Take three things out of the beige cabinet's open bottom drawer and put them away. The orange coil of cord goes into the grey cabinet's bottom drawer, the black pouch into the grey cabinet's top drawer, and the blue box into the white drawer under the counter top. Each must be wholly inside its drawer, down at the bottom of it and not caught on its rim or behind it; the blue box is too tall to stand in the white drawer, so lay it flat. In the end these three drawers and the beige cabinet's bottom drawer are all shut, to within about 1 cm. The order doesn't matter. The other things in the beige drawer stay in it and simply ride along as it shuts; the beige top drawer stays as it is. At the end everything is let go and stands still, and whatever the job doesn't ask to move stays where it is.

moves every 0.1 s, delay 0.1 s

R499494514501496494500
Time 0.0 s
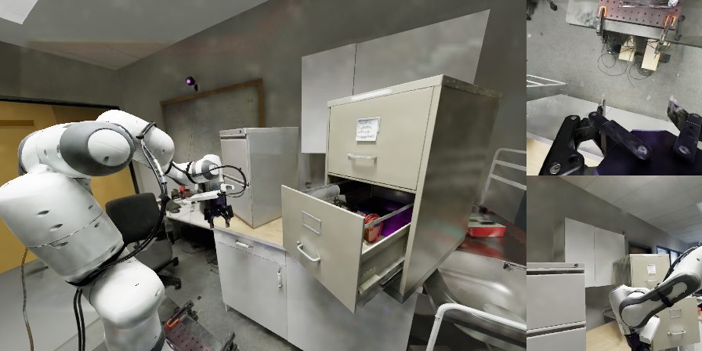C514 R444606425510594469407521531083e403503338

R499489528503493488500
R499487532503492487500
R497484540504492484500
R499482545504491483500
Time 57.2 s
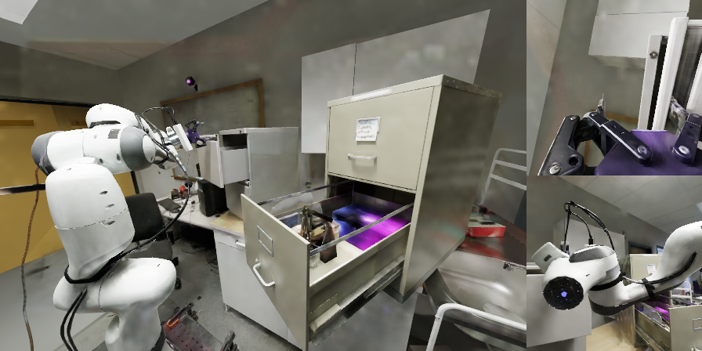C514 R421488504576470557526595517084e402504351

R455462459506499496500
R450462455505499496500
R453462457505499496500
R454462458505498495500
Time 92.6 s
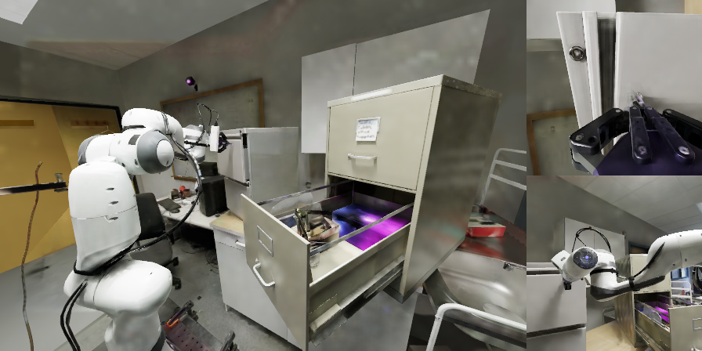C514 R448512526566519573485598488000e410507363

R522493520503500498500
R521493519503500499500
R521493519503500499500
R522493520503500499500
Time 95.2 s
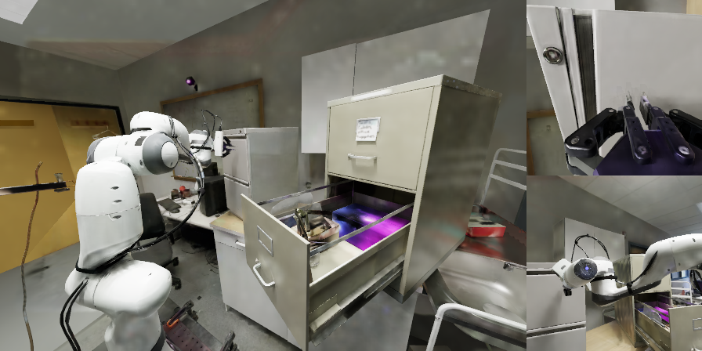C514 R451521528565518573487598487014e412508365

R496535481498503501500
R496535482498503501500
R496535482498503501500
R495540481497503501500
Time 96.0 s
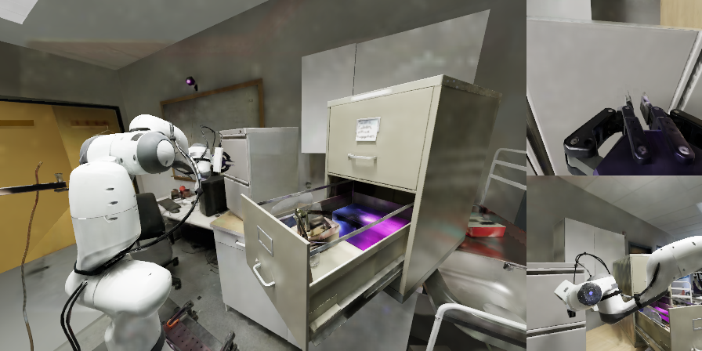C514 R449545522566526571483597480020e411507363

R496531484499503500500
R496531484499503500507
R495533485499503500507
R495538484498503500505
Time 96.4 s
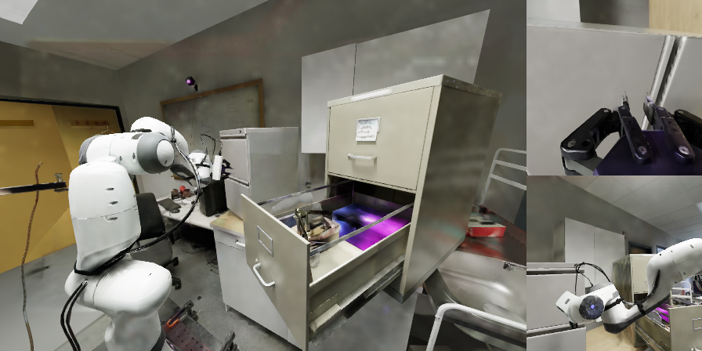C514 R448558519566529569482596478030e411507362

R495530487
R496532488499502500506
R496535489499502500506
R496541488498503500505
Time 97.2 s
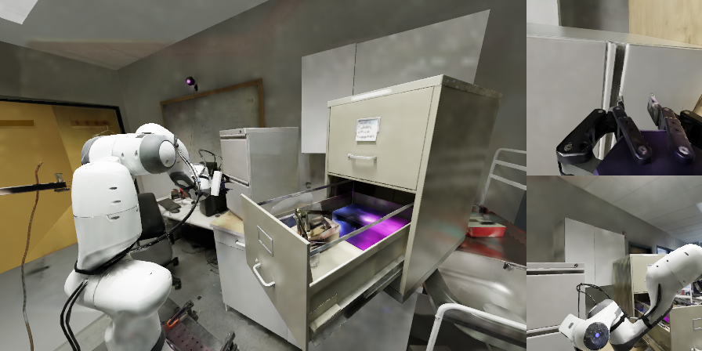C514 R446581512567534566479594472043e411508365

R497533493
R496534493499502499500
R497536493
R496540491499502499500
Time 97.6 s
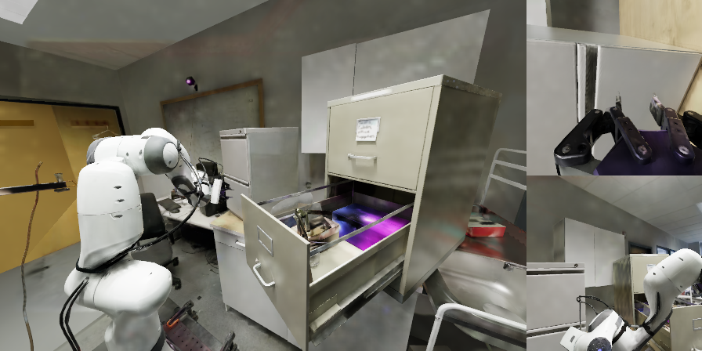C514 R446591509567536565478593470043e411509367

R497533493
R497534493
R497535493500501499500
R497540492
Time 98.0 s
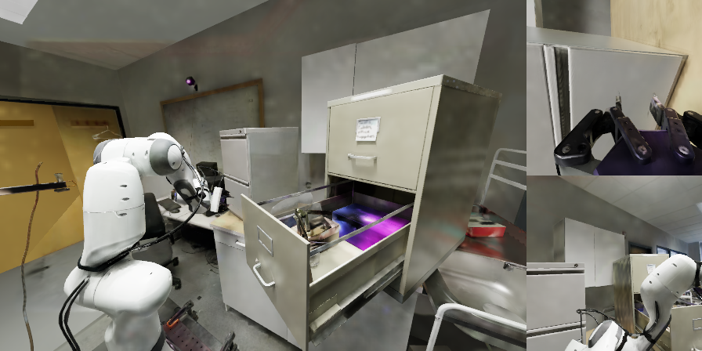C514 R445603506567538564478592468043e411511371

R497533494500501499500
R497534494499501499500
R497535494
R497540493
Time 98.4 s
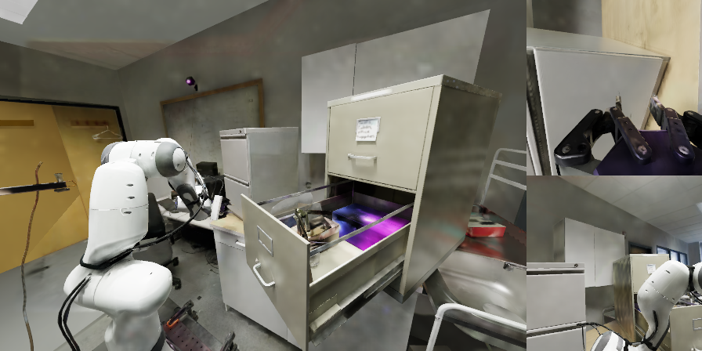C514 R445617503567540563477591466043e412513375

R497533495500501498500
R497535494
R497536494
R497540493500501498500
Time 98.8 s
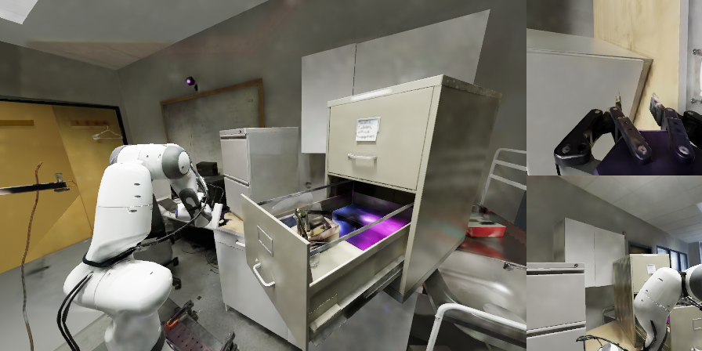C514 R444627501567541562477591465043e413516380

R498533495
R498534495
R498536495500500498500
R498540494
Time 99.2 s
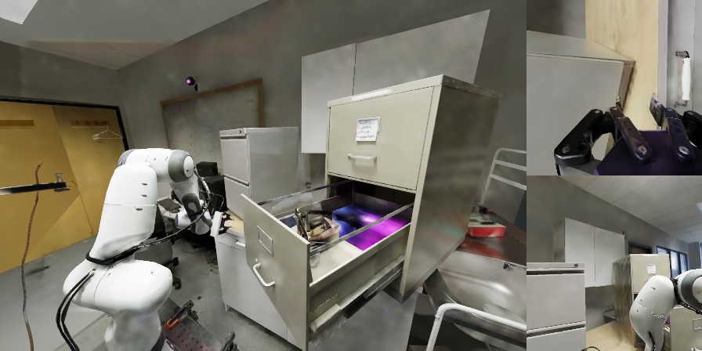C514 R444639497567542561477590463043e413520385

R498533495
R498535495
R498536495501500498500
R498539495
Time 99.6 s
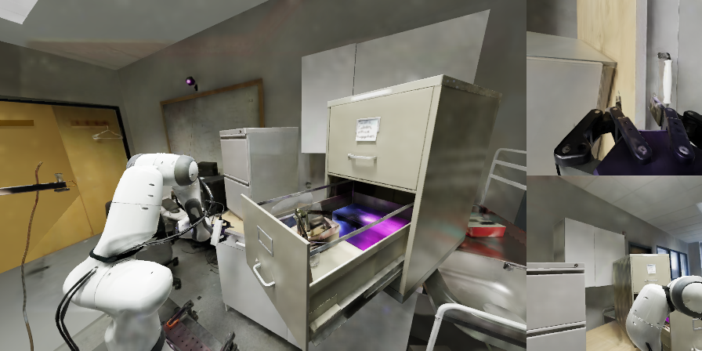C514 R443652494567543561477589461043e414525391

R498533497500500498500
R498530499
R499525502
R499522503
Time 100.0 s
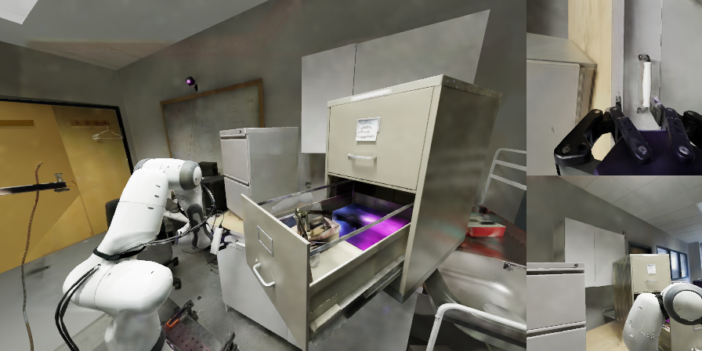C514 R443662491567545560477589460043e415530396

R500519504
R500516505
R500512505501500498500
R500510506
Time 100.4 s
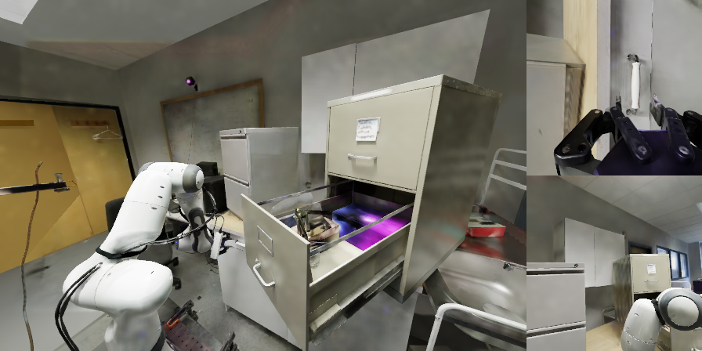C514 R443668489567545559477588459043e415533399

R500508506
R500508506502500497500
R500508505502500497500
R500507506502500497500
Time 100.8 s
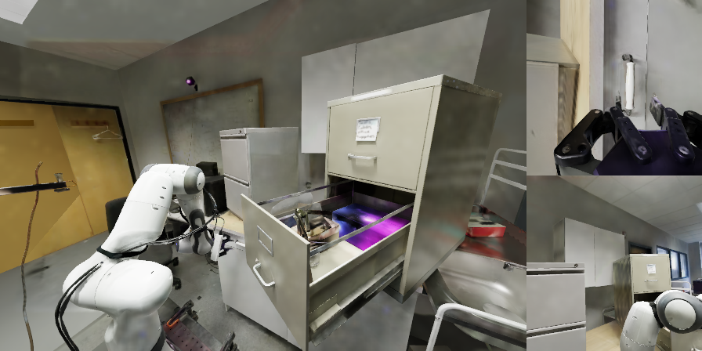C514 R442671489567545559477588459043e415535400

R500504506502500498500
R501501507502500498500
R501499507502500498500
R501498507502500498500
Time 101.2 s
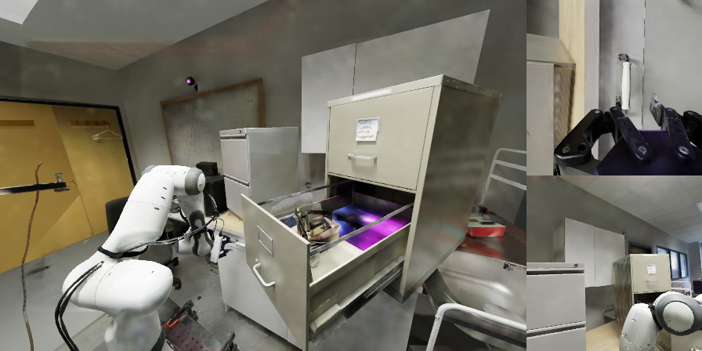C514 R442672489567545559477588458043e415536401

R501498507502500498500
R501499506
R501500504
hold
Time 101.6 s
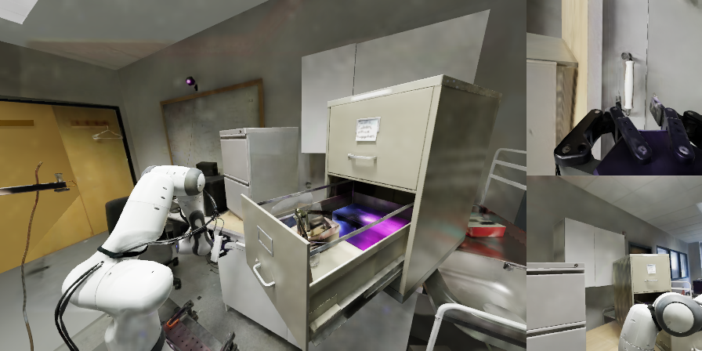C514 R442672490567544560478589460043e415536401

hold
hold
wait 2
R511506507
R521512516
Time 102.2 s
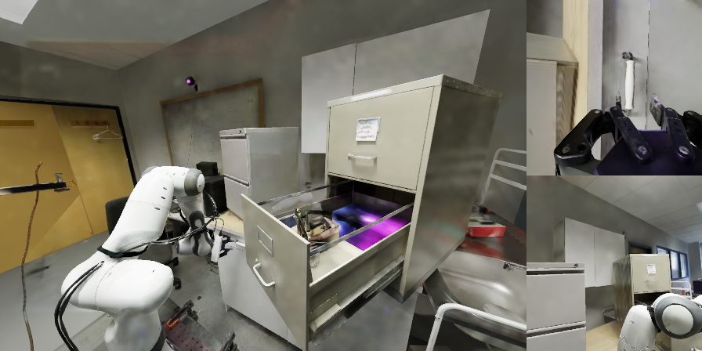C514 R443672491568543560479589460043e414538402

R524515517
R528521521499501501493
R530525523499501502493
R527524523499501503491
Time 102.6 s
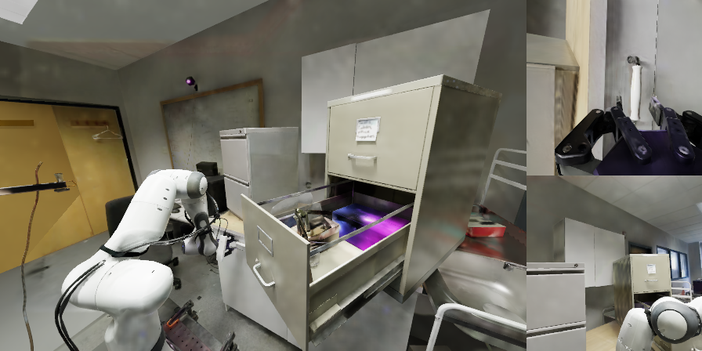C514 R451675496569540560481590462035e416542405

R523523521498501503500
R514517514498500503500
R507512509498500502500
R502507504497500502500
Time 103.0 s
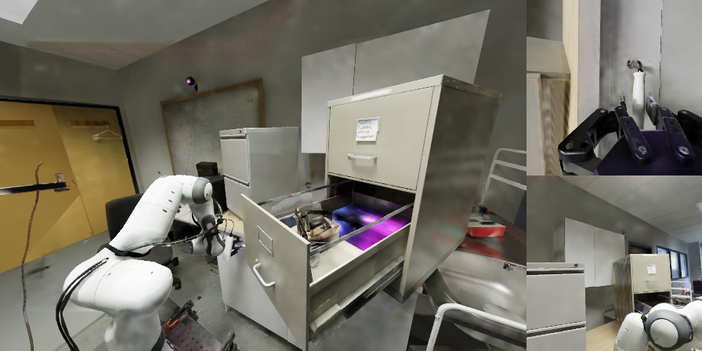C514 R457679501569540560480591463032e419548408

R500505502497499502500
R499503501497499502468
R500503500497499502468
R501502500497500501471
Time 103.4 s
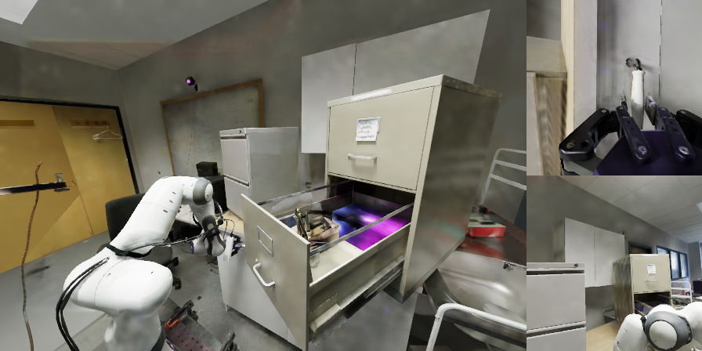C514 R456680502569541560479590462020e419549408

R501501500498500501480
R502499501499500500488
R502499500499500500488
R502499501499500500488
R502499501
R502499500
R502499500
R502499500
R495498489
R488498478
R481498465
R474498452
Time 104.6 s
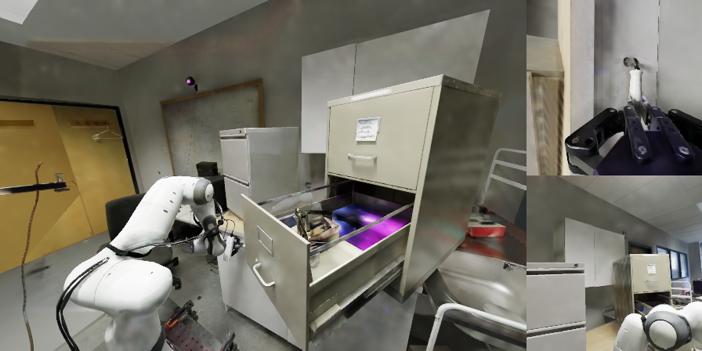C514 R456681500568542560478589461012e420548408

R470497445
R467497439
R465497436
R464497435
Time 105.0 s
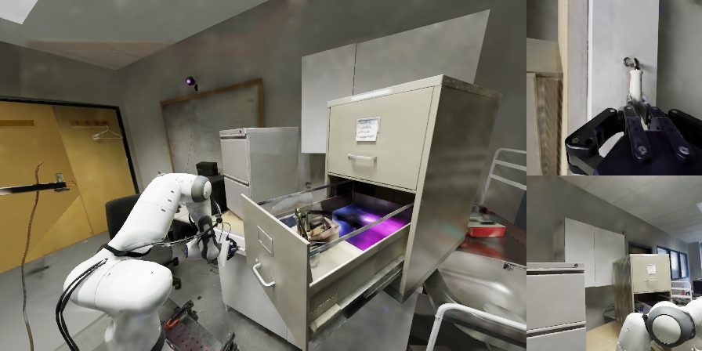C514 R451681492568542559479589461012e418545406

R470497445
R470497445
R470497444
R468497441
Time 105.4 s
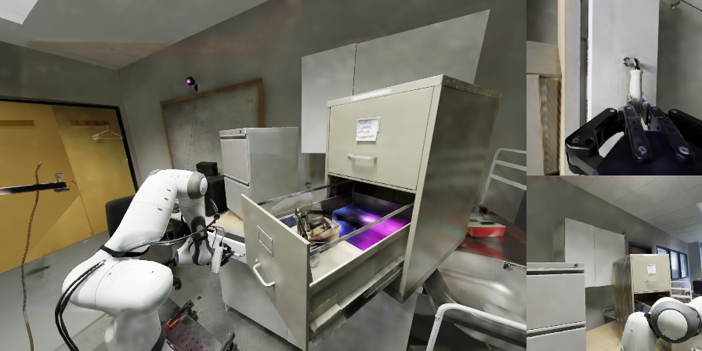C514 R444681480568542560479589461012e415541404

R472497448
R471497446
R470497445
R468497441
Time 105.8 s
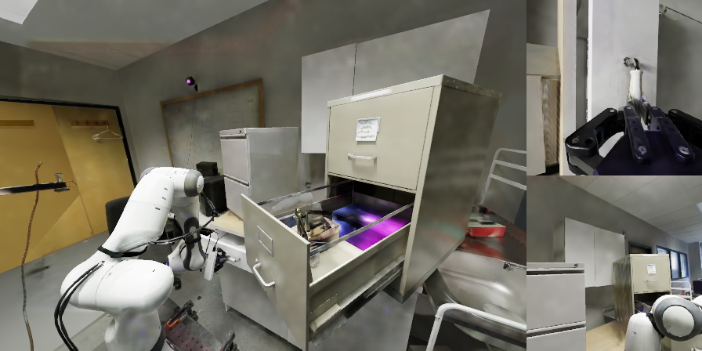C514 R438681470568542560479589461012e412538403

R473497449
R472497447
R471497446
R470497444
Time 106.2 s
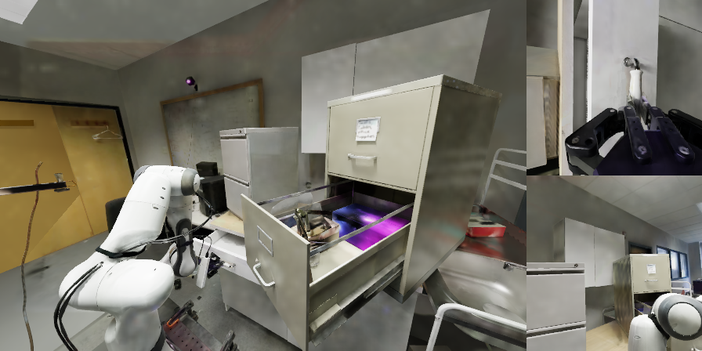C514 R433681459568542559479589461012e409536402

R473497450
R475497453
R478497457
R480497461
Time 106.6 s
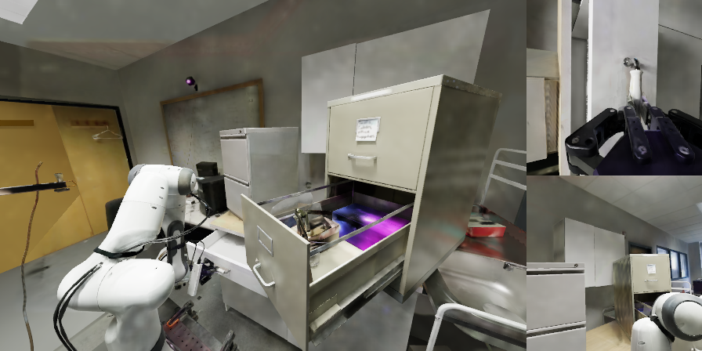C514 R427681449569542559479589461012e406535401

R482497464
R484497468
R485497471
R487497473
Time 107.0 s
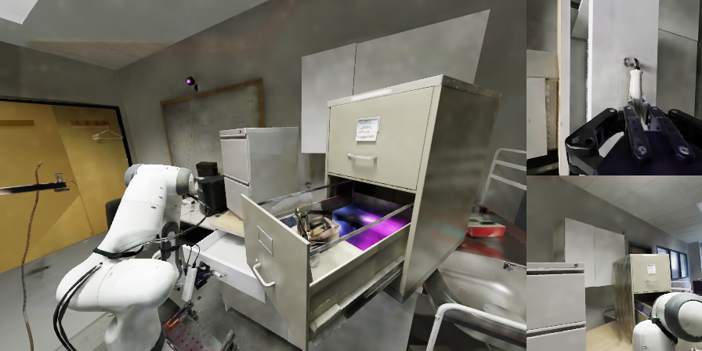C514 R424681443569542559479589461012e403535401

R487497474
R488497475
R488497475
R489497477
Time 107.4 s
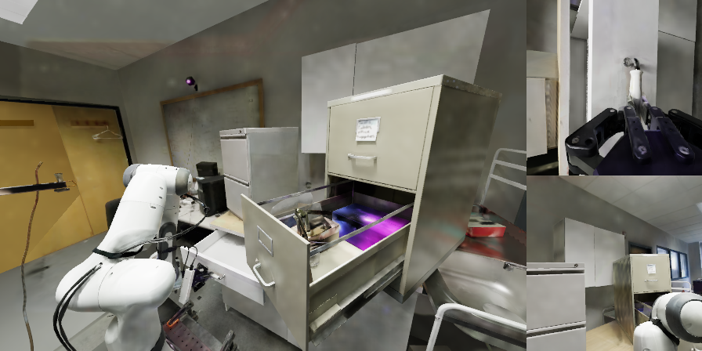C514 R422681440569543559479589460012e402535400

R490497480
R492497482
R493497484
R493497484
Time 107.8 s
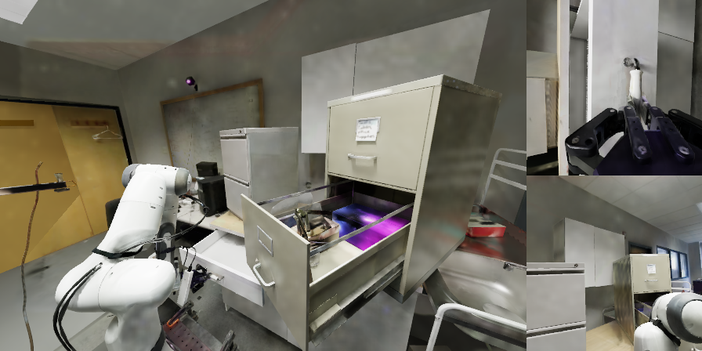C514 R421681439569543559479589460012e402535400

R493497484
R493497484
R493497484
R493497484
R493497484500500500528
R493497484500500500528
R493497484500500500528
R497496489501500500519
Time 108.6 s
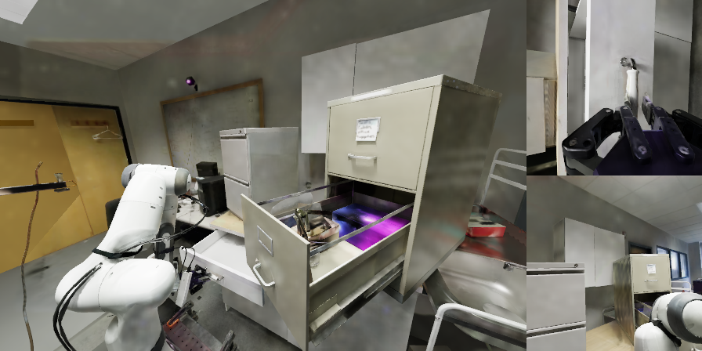C514 R419681437568544559478589459025e401535400

R502494496502501500511
R506494502
R507493505
R506494505
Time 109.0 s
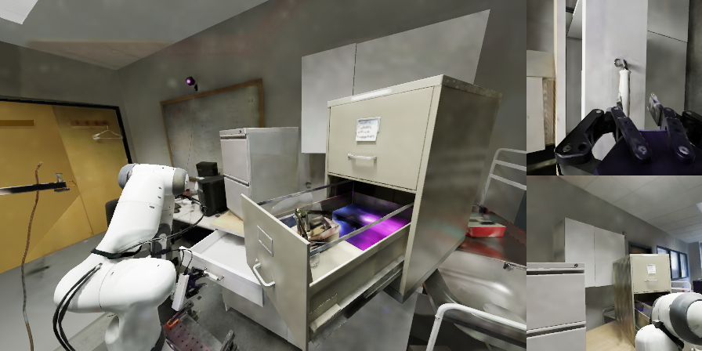C514 R418681434568544559478589460040e399534400

R505496503
R504499501
R502500499
hold
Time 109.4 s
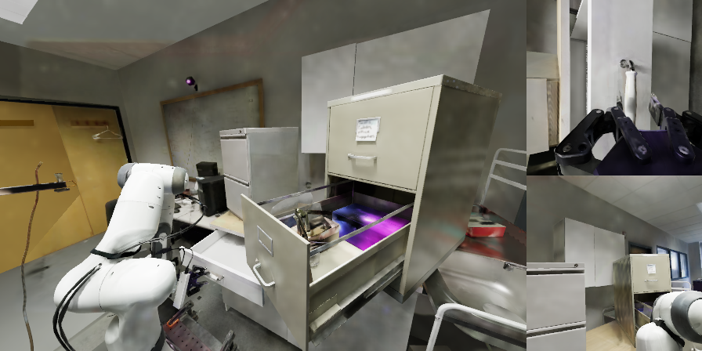C514 R419680435568543559478589461040e399533399

hold
R499481497498503501500
R497460495497507503500
R501442490495513506500
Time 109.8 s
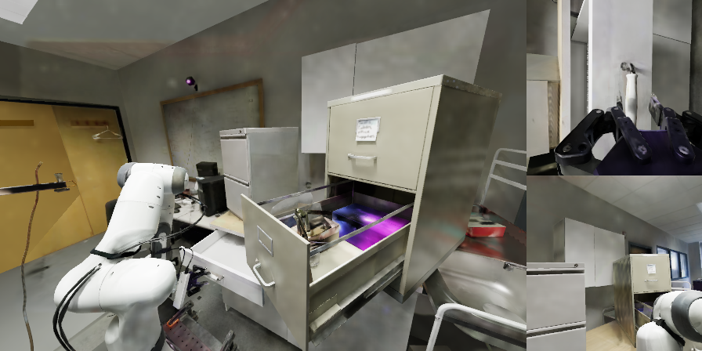C514 R420678434570543557477589461040e400531397

R506430488492516508500
R513424485491518510500
R517422483491518510500
R518423482492518511500
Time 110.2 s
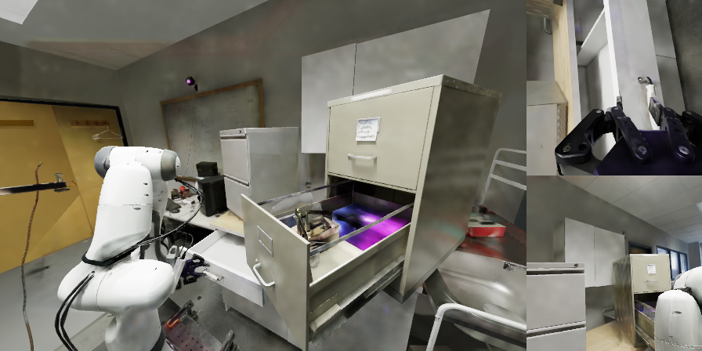C514 R423659430577553535460583462040e402514374

R517424482493518511500
R517426483494517511500
R518428485495516512500
R521431487496515513500
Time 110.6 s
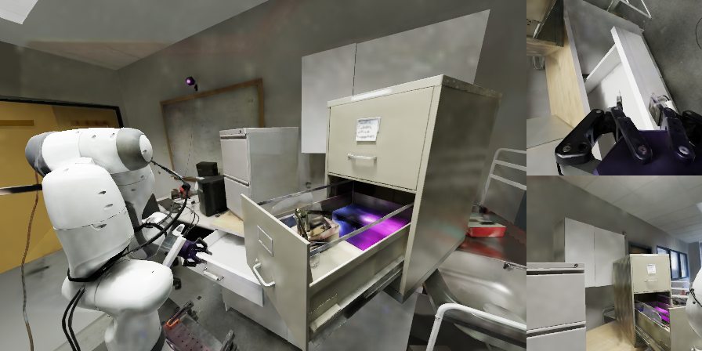C514 R430637423577562512443576469040e400504345

R524434488497515514500
R528436490498515514500
R531436491498515514500
R533436494499515514500
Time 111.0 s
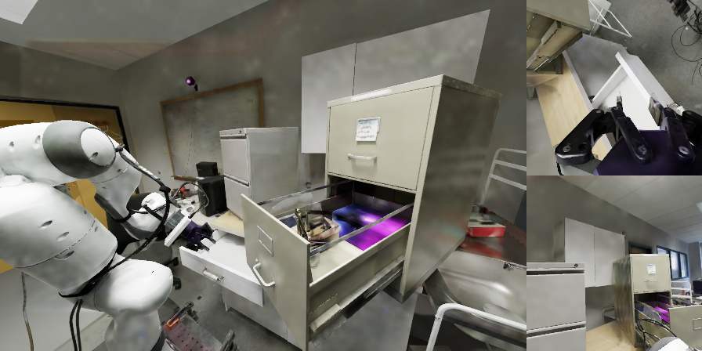C514 R437621419570571498430568479040e399504324

R535437497500515515500
R538438499502515516500
R541440501503515516500
R544440503504515516500
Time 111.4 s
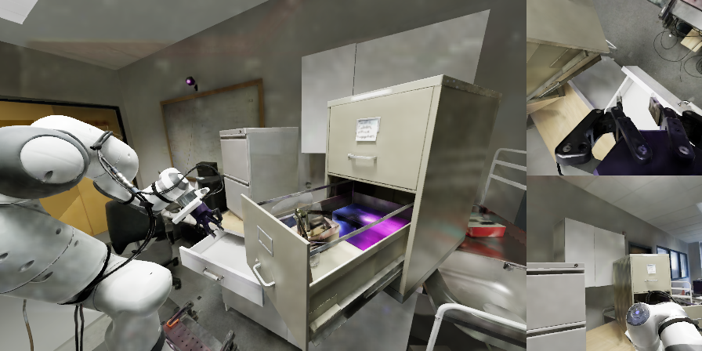C514 R448603416557581488418557495040e399506313

R546441504504515517500
R547442506504515517500
R548442507505515517500
R550443508505515517500
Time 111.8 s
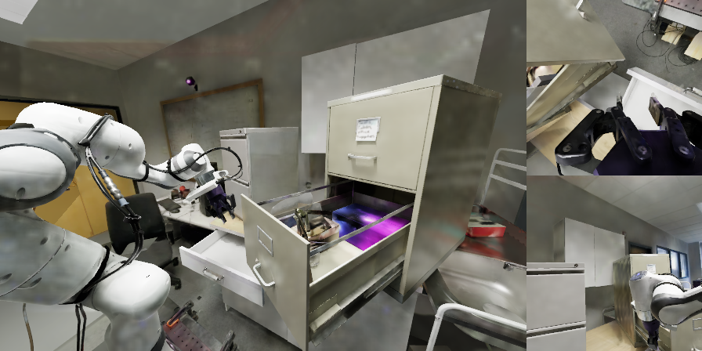C514 R461586414540590485411542515040e400507311

R551444510504515517500
R552445511504515517500
R553446512504515517500
R555452508505515517500
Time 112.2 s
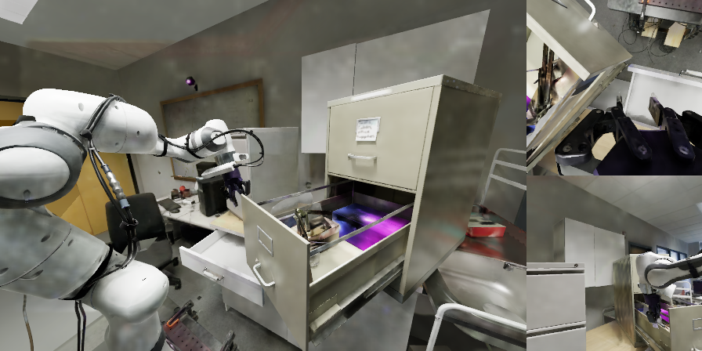C514 R475569413522597488410525535040e403505316

R556458505506514516500
R554468499506513515500
R552476495507512514500
R542483496505509511500
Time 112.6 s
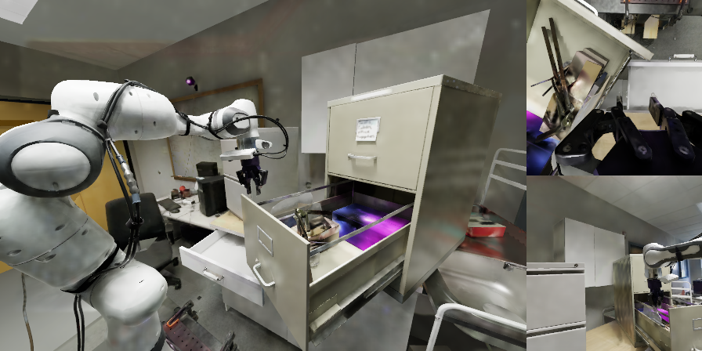C514 R491557410502600497416503554040e409503324

R540490492506508510500
R540494488507508510500
R538497487507507509500
R540500482508507509500
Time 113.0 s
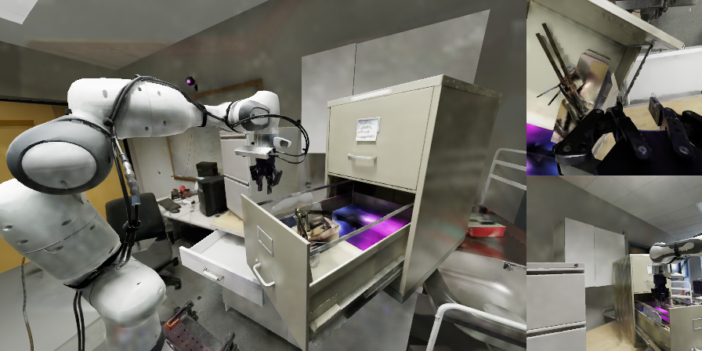C514 R501555404491599506423489563040e413503328

R540503479508507508500
R539505479508507508500
R538510479510509509500
R538514481512510510500
